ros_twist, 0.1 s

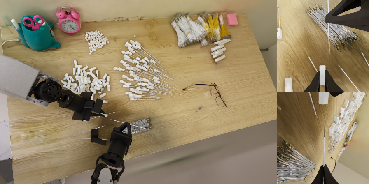R 557 -205 54, 80 33 -50, 35 42 84, 1. L 514 -112 38, 46 -68 -57, -83 -55 -1, 8. Camera 407 -173 776, 35 5 -94, 72 -65 24

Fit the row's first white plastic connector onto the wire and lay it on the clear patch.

right_twist: {linear: {x: -0.011, y: 0.020, z: -0.008}, angular: {x: 0.00, y: 0.00, z: 0.00}}
right_gripper: {position: 0.000}
left_twist: {linear: {x: -0.020, y: -0.009, z: 0.018}, angular: {x: 0.00, y: 0.00, z: 0.00}}
left_gripper: {position: 0.000}
